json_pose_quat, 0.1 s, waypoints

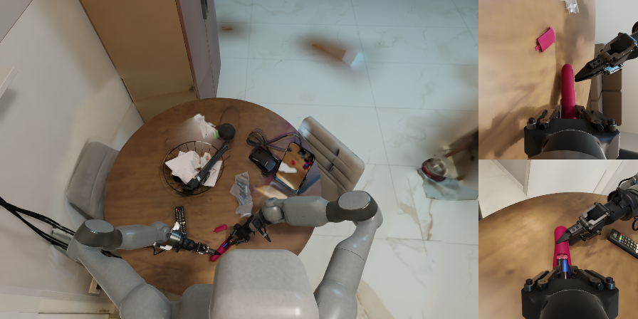R 306 70 39, -29 65 -70, 68 66 32, 14. L 262 116 27, -20 -89 -41, -13 -40 91, 27. Camera 19 -13 1325, 50 2 -87, 0 -100 -2
{"right": {"position": [0.306, 0.070, 0.039], "rotation": [0.268, -0.308, -0.870, -0.277], "gripper": 0.014}, "left": {"position": [0.262, 0.116, 0.027], "rotation": [0.539, 0.834, -0.108, -0.050], "gripper": 0.027}}

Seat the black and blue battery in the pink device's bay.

{"right": {"position": [0.307, 0.069, 0.039], "rotation": [0.270, -0.305, -0.872, -0.274], "gripper": 0.000}, "left": {"position": [0.262, 0.115, 0.027], "rotation": [0.539, 0.834, -0.107, -0.051], "gripper": 0.000}}
